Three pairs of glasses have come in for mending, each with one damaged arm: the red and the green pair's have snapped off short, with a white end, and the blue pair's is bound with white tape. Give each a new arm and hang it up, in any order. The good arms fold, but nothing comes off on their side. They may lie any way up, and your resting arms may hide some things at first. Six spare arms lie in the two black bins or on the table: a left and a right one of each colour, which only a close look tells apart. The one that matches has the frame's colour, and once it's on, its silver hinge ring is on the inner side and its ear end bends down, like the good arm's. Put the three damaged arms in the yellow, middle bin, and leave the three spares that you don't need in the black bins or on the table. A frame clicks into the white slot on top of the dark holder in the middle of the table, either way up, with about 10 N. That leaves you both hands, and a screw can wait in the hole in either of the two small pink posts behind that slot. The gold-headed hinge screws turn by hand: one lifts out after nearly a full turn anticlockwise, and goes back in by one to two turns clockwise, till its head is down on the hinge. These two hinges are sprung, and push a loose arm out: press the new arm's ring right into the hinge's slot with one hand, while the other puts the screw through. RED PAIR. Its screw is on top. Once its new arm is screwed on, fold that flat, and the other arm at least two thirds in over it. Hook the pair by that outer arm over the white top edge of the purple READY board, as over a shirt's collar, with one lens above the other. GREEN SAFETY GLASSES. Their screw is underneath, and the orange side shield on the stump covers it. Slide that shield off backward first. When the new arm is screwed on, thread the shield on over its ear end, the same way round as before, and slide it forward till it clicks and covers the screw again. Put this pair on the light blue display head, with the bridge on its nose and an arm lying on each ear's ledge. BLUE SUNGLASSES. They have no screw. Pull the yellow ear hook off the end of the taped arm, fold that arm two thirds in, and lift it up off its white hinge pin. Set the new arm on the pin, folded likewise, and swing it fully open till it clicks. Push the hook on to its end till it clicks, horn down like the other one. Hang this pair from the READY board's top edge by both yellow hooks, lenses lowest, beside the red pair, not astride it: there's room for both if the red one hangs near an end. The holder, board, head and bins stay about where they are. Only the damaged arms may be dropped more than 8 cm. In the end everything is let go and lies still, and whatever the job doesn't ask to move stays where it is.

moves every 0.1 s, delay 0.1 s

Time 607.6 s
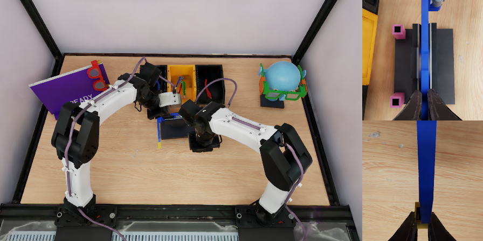C560 R521725348499600500599501510011 L492717382551586505510500400007

R502499496 L477541481488499514500
R502499496 L477541481488499515500
R502499496 L477542481488499515500
R502499496 L477542481488499515500
R502499496 L477541481488499515500
R502499496 L477541481488499515500
R501499496 L477542481488499515500
R501499497 L477541481488499515500
R501499497 L477541481488499515500
R501499497 L477541481488499515500
R501500497 L477541481488499515500
R500500498 L477541481488499514500
L477541481488499514500
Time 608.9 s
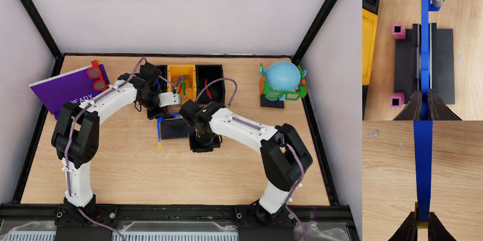C560 R521724348499600500599501510011 L492717382551586505510500400007

L477541481488499514500
L477541481488499515500
L477542481488499515500
L477542481488499515500
R502499498498501499491 L477541481488499515500
R503497496497502498491 L477541481488499515500
R502497496497502498491 L477541481488499515500
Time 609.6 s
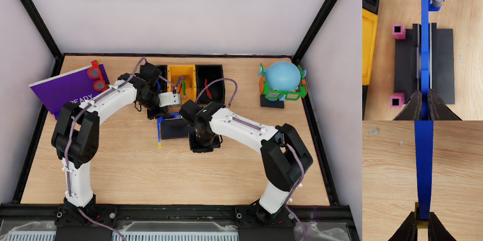C560 R522724347499600498600501510011 L492717382551586505510500400007

R500497499 L477541481488499515500
R498496504 L477541481488499514500
R497495508 L477541481488499514500
R496495510 L477541481488499515500
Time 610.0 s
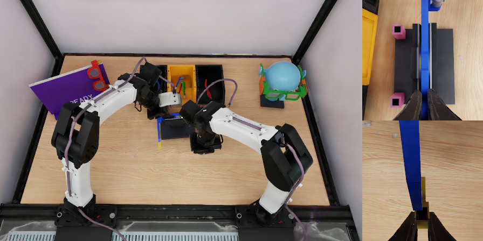C560 R522724346500600496600500509011 L492717382551586505510500400007

R496495511 L477542481488499515500
R498498512 L477541481488499515500
R499500513 L477541481488499515500
R499502511 L477541481488499515500
